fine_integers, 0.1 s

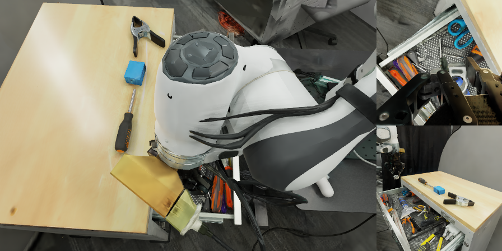R 512 328 50, 8 11 -99, 85 -52 1, 26. Camera 483 448 559, 3 -45 -89, -100 -8 1
51195,32753,4983,-26840,-15065,-1838,2558

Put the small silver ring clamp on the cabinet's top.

55353,33374,5880,-25637,-16741,-1750,44
